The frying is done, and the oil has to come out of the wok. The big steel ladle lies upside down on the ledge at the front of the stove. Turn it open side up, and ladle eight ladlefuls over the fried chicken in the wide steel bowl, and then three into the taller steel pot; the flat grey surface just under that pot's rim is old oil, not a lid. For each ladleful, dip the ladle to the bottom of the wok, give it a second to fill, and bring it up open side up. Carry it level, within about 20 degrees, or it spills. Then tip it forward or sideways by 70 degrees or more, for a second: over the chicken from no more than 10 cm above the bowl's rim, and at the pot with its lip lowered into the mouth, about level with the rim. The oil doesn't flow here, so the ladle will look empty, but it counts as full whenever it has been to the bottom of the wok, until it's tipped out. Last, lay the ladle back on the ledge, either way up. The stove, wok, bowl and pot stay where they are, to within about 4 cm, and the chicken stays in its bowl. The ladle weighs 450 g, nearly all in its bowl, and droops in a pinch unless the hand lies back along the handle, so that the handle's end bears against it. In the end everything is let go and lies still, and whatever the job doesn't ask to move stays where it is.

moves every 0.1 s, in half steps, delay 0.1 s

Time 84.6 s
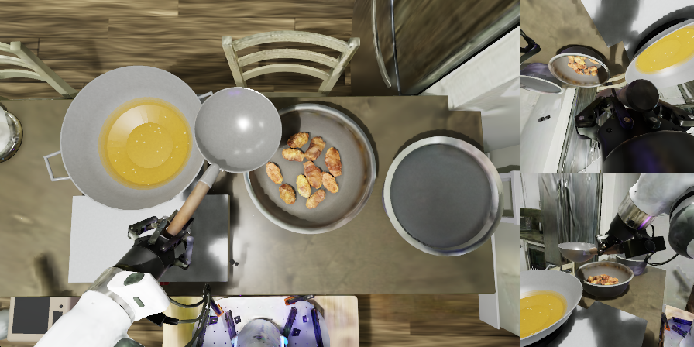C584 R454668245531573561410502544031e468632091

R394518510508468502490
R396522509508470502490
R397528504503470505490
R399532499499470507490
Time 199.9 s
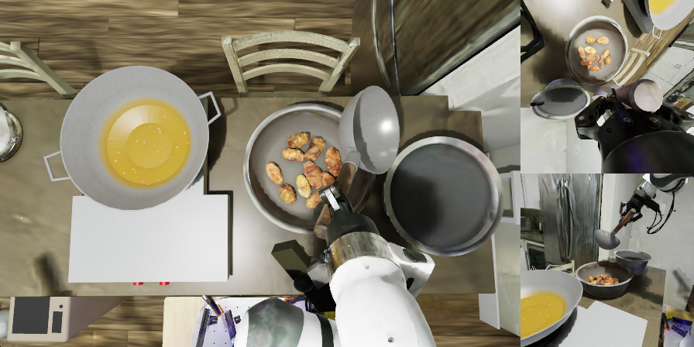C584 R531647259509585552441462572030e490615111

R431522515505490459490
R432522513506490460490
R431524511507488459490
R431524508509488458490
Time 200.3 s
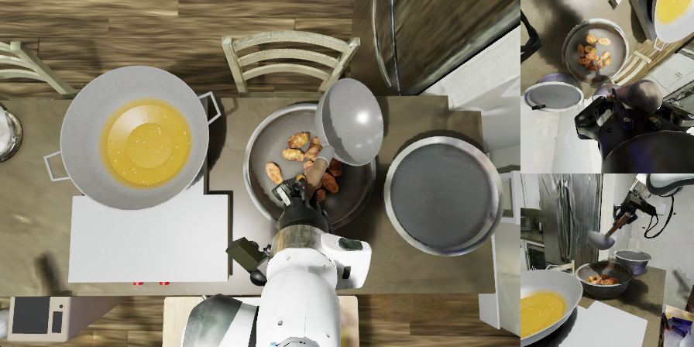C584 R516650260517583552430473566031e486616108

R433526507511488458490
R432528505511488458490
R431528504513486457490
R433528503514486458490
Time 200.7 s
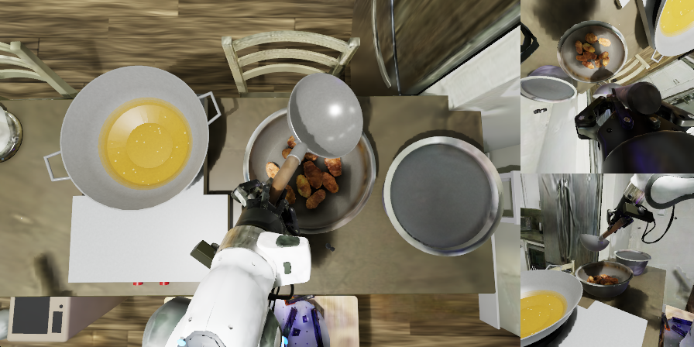C584 R501655261527578556420485558030e482619104

R432526501515484460490
R433524498514484463490
R433520498514484463490
R429512496513482470490
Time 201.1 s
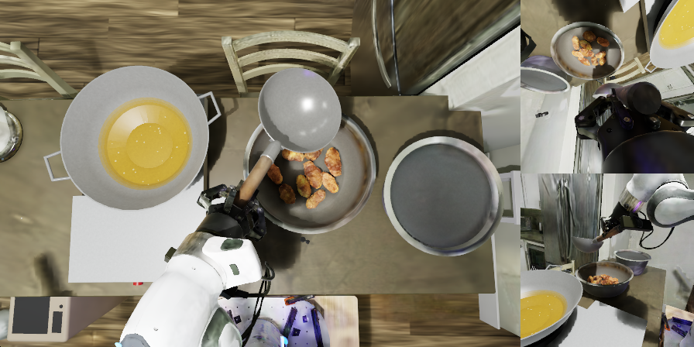C584 R489659260531573561414495551030e479621101

R426504495514482476490
R426498495513482482490
R425492493512480484490
R424490494511480487490
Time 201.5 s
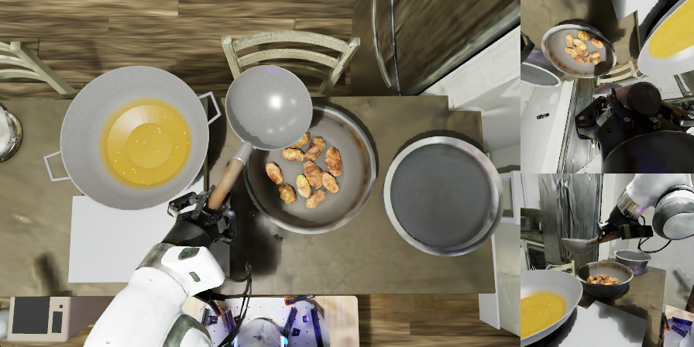C584 R473661257528570566408499540030e479623098

R424490494510480490490
R421492493510480492490
R419494494510480492490
R416496493509480495490
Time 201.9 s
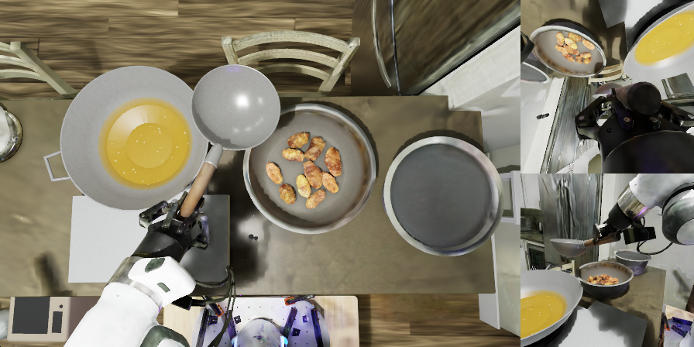C584 R459661254522569569405500530030e482623096

R415500494509482495490
R415504494509482495490
R416508496509482495490
R416514496507482496490
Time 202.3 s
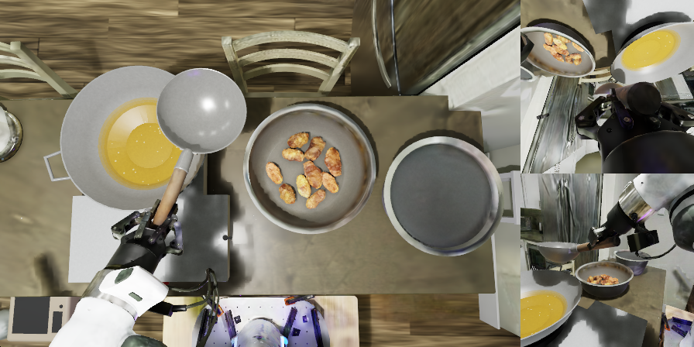C584 R445662250515568571402501520030e484624095

R413520495505482497490
R414526497504482498490
R414534497499480498490
R417542498496480500490
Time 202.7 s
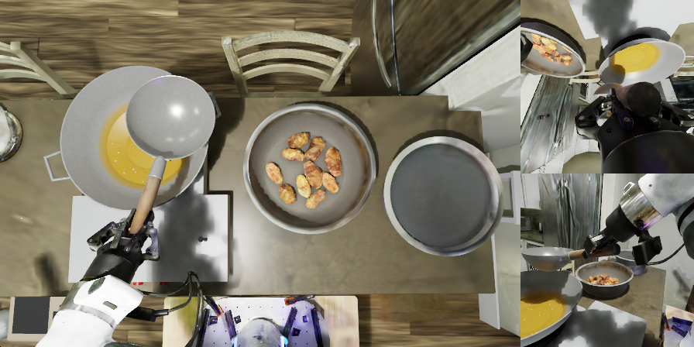C584 R434666246510569572401501512030e485623095

R419546501494478501490
R429560505493478499490
R439570509491476500490
R448580510490474499490
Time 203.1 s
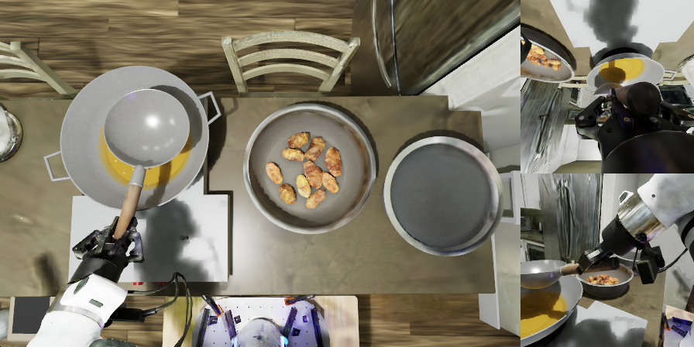C584 R423674243502573568400500502030e486621099

R466590512490474499490
R480592513492476498490
R493584516492478498490
R500566516496482497490
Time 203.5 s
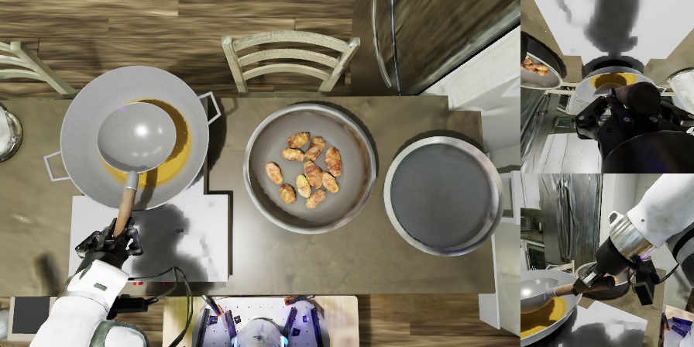C584 R418687242496578562400501492030e487617105

R500550516497486499490
R500542516499490498490
R501528513502492499490
R502520512502494499490
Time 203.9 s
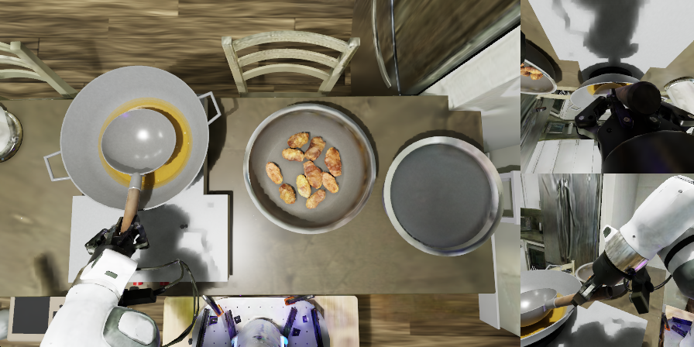C584 R418692243493580560401500488030e488616109

R504520511502494499490
R503520510502494499519
R503520510502494499519
R503520510502494499519
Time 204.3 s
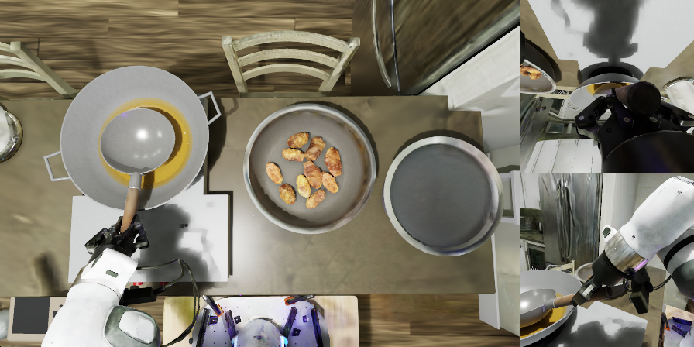C584 R418692244492579561401500487042e488615110

R506522506501496497511
R507522505
R506514503
R506506503
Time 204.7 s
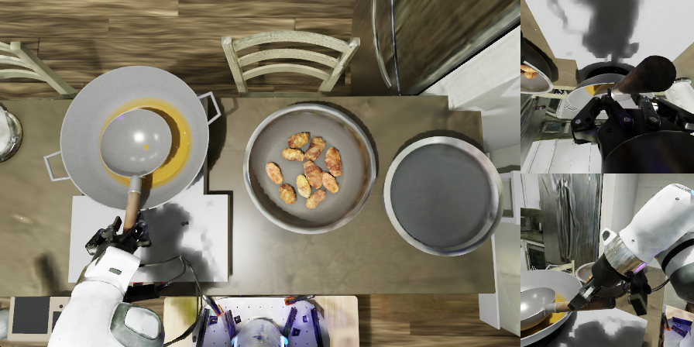C584 R418695244491579560401500485049e487615111

R505500504
R505498504
R504498503
hold
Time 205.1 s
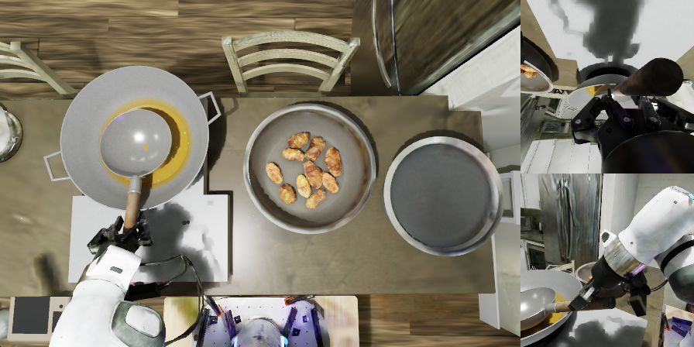C584 R419695245492579560401501485049e487615111

hold
R502504495493502499511
R504510491488502500511
R505514488486502499509
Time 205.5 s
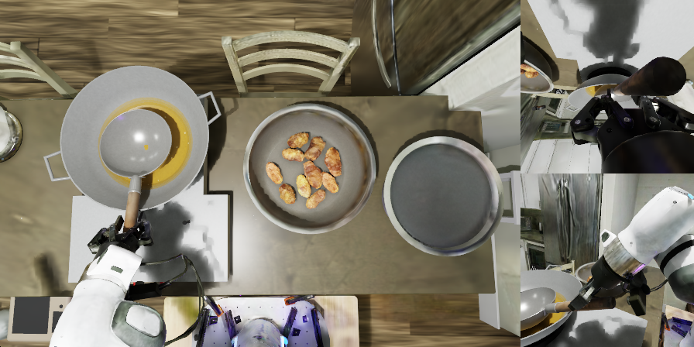C584 R419696245492580560401501485060e487615112

R505518484481502499510
R502520478479502500509
R497518474479500500508
R494516476479500500500
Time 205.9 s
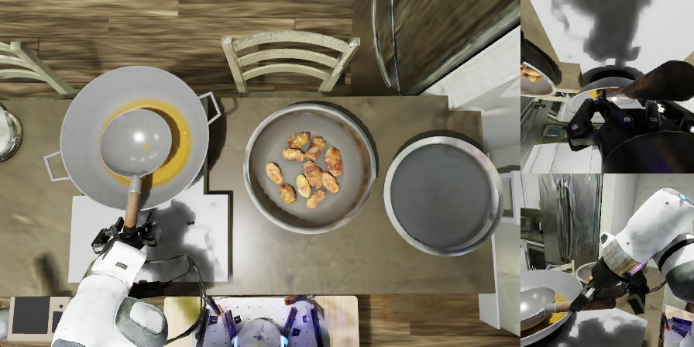C584 R421698244494583556401501487069e488614113

R492510477484500500500
R490506482487498501500
R489504483488498500500
R490504482489498501500
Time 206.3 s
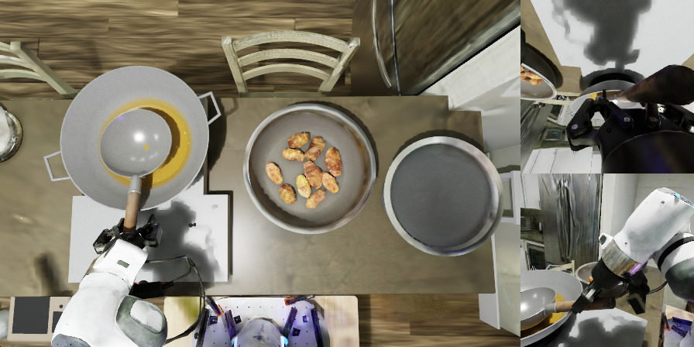C584 R422699243494584554401501487069e488614113

R490504482489498501500
R490504482489498501500
R492504486491498500500
R493502492493500499500
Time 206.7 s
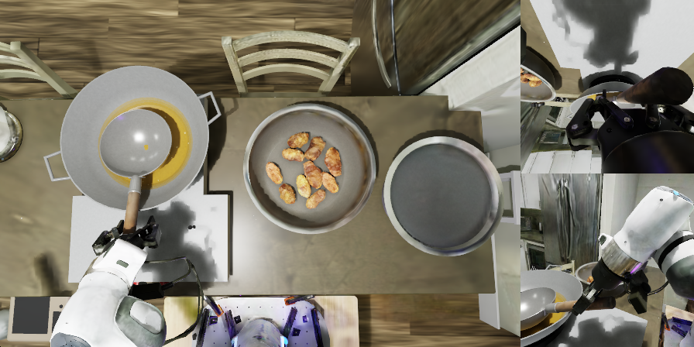C584 R421699242493586551401500486069e489614114

R496500497
hold
hold
hold
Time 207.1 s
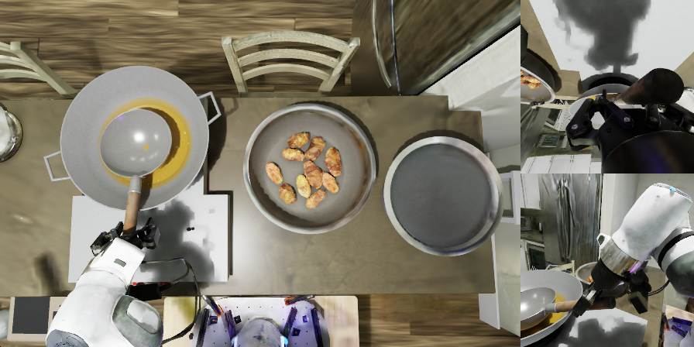C584 R420699241493587550401500486069e489614115

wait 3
R494498497501500497500
R486496492500502496500
R483496489499502494493
R483498489499502494493
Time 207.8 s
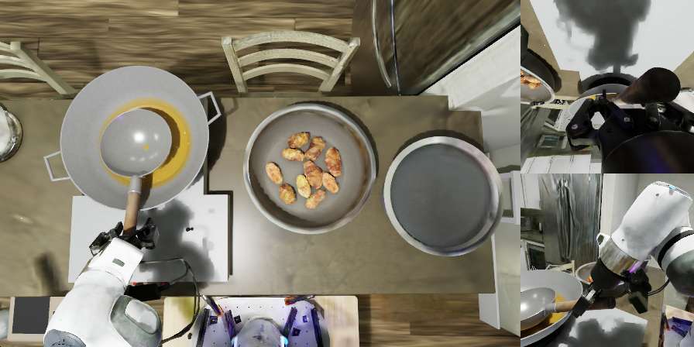C584 R419699240495587549401502486067e489614115

R488500495500504496486
R493502499501504497491
R497502504502504499493
R498502505
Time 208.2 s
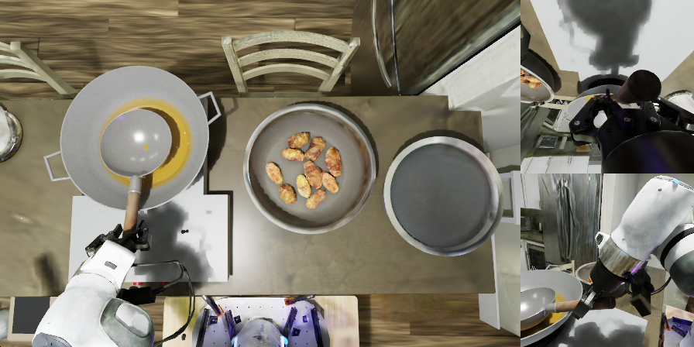C584 R418699239495588548401503485055e489614115

R500502504502504499460
R500502504502504499460
R500502504502504499460
R500500504504504498460
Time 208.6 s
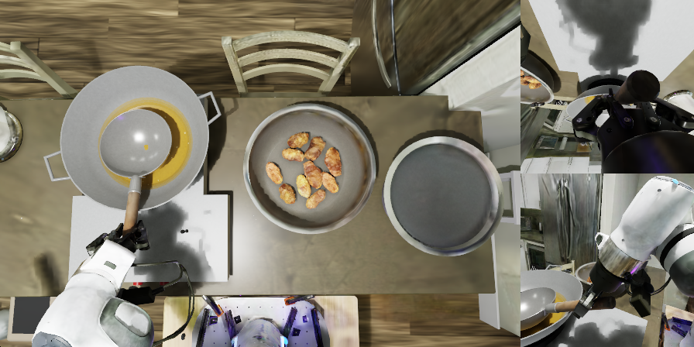C584 R417699239495588548401502486032e489614115

R503500505503502496468
R503500505501502497470
R505498504502500499470
R504498503500500500470
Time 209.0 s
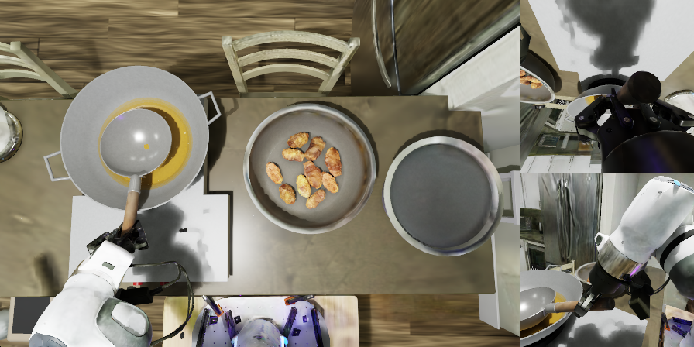C584 R417699239497587548401503487031e488614115

R504498503
R504498503
R504498503
hold
R503474501503504501490
R503448501505506502490
R512406505513516502490
R523372508518522504490
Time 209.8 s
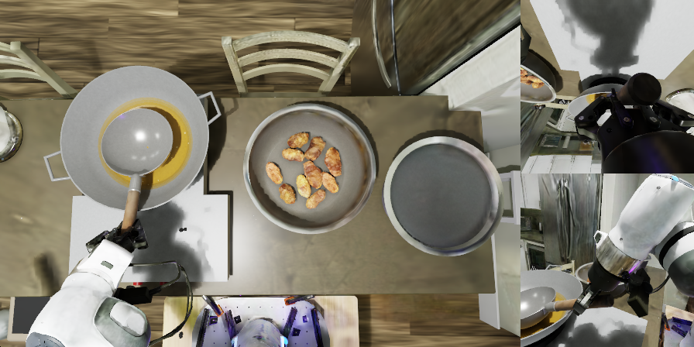C584 R418694241499587549400503492031e488614113

R542364509523526504490
R556362515525526504490
R569378517524524503490
R577394519523522501490
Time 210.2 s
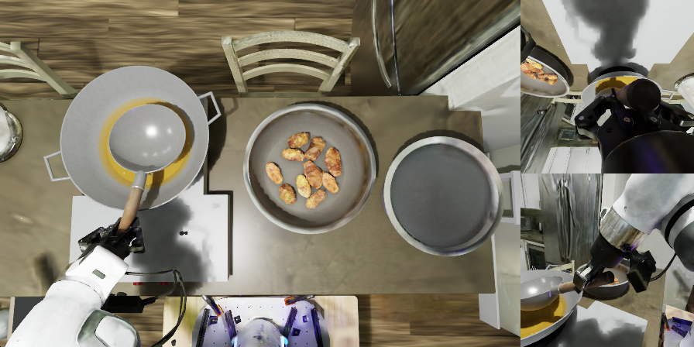C584 R425680243504584554400502504031e488616108

R581414519521522500490
R582426521521520500490
R582432521519520501490
R586438519516520500490
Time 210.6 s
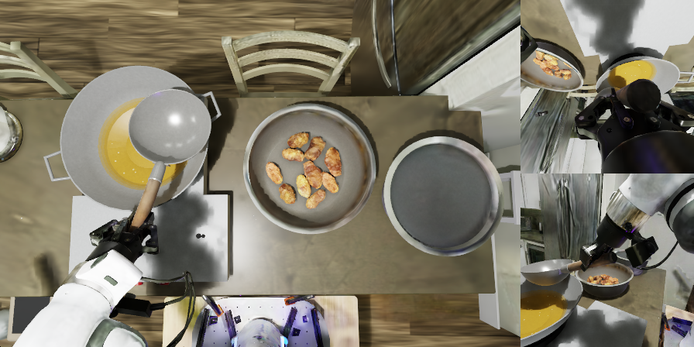C584 R439671248512580558401502517031e486618103

R589444517514520501490
R589446517513518499490
R591454516512518500490
R593460515512518500490
